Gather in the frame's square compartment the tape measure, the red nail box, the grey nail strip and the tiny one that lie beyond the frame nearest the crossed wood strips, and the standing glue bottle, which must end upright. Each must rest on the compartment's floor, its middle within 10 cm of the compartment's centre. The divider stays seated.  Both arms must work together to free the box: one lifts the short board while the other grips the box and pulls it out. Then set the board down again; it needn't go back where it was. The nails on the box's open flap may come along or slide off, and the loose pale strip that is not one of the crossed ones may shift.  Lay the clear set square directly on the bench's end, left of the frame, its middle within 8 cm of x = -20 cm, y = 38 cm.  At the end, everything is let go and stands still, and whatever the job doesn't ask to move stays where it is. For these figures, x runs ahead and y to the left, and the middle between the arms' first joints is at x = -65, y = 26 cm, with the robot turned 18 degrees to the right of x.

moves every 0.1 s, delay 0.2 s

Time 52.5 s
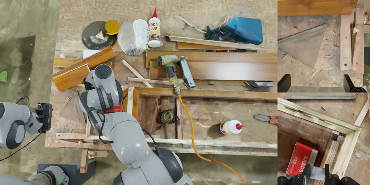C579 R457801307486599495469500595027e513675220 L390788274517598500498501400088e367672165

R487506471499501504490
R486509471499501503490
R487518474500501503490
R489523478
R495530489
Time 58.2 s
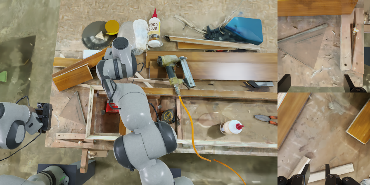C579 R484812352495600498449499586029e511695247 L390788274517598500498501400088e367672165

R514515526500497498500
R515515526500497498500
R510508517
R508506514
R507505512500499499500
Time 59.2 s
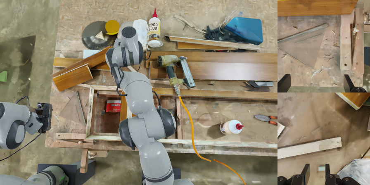C579 R493823370499600499444500583029e514714260 L390788274517598500498501400088e367672165

R505504506500499499500
R503503506
R504502506
R505502506
R503501503
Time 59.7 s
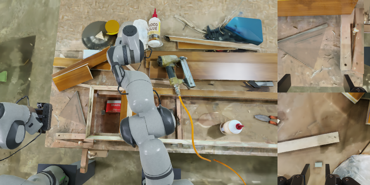C579 R495825373499600499444500583029e514718262 L390788274517598500498501400088e367672165

hold
hold
hold
hold
hold
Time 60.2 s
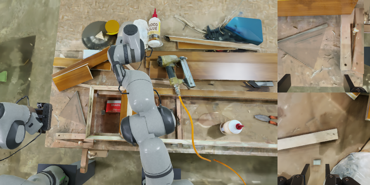C579 R496826374499600499444500583029e514719263 L390788274517598500498501400088e367672165

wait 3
R501503500
R502506500
R502509500
R501509500501499500500
R501507500
R501506500
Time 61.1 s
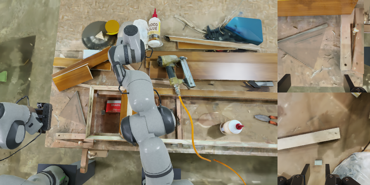C579 R497828374500600499443501582029e515720263 L390788274517598500498501400088e367672165

R501507500
R501508500
R501507500
R500506501
R500506501
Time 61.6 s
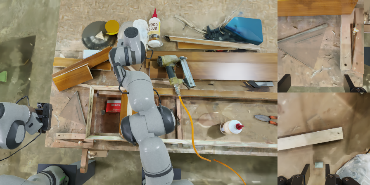C579 R498831373500600499443501582029e514721263 L390788274517598500498501400088e367672165

R500505501
R499505501
R499504501
R499506501
R499506502
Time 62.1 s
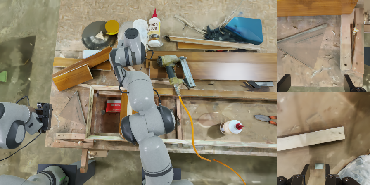C579 R498833373501600499443501582029e514722264 L390788274517598500498501400088e367672165

R499505501
R499504501
R499504501
R498505501
R498506501
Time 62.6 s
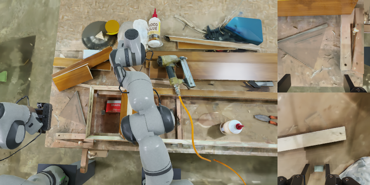C579 R498835373501600499443501582029e514723264 L390788274517598500498501400088e367672165

R499508500
R500500500
hold
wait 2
R499500500500500500470
R499500500500500500470
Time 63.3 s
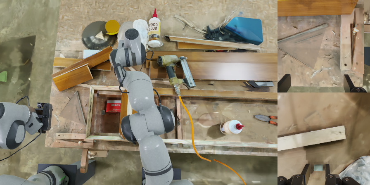C579 R498835374500600500443501582029e514723264 L390788274517598500498501400088e367672165

R500501500500500500474
R500501500500500500484
R500501500500500500484
R500501500500500500485
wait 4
R500495500
R500489500
R500473500
R500459499
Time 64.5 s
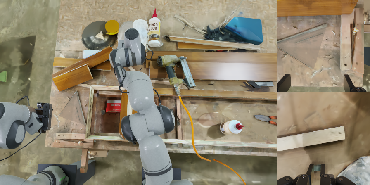C579 R498834374500600500443500582015e515721263 L390788274517598500498501400088e367672165

R501453498
R501456498
R501477499
R501493500
R502503501
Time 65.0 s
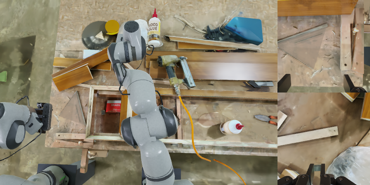C579 R497815373500600500443500582015e515714261 L390788274517598500498501400088e367672165

R501499502
R501495501
R501496500
hold
hold
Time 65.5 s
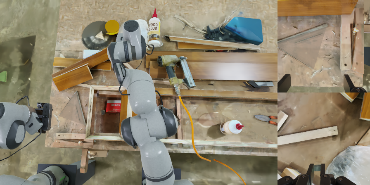C579 R498815374500600500443500582015e515713260 L390788274517598500498501400088e367672165

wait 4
R493496488500503501490
R486492477500505502490
R480489468500506502490
R481490469500507502490
R483493471499507502490
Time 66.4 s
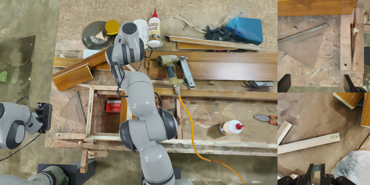C579 R493812366499600499448500586015e514706256 L390788274517598500498501400088e367672165

R483493471499507503490
R482491470500507503490
R482490470500506503490
R482491470500506502490
R482491471500507502490
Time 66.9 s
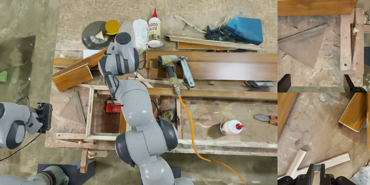C579 R483808350494600499460499592015e512693245 L390788274517598500498501400088e367672165

R482492470500507503490
R482491470500506503490
R483491471500506503490
R482491471500507502490
R481492470500507502490
